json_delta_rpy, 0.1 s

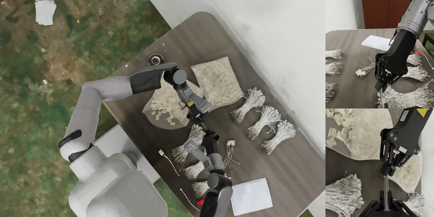R 422 -59 135, 50 55 -67, 76 10 65, 6. L 424 -7 135, 0 -87 -50, -100 0 0, 11. Camera 170 170 1222, 14 -2 -99, 78 -61 12

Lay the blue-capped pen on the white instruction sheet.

{"right": {"grip": 0.00}, "left": {"position": {"x": -0.3, "y": 5.3, "z": 4.6}, "rotation": {"roll": 0.1, "pitch": 0.0, "yaw": -0.1}, "grip": 0.33}}
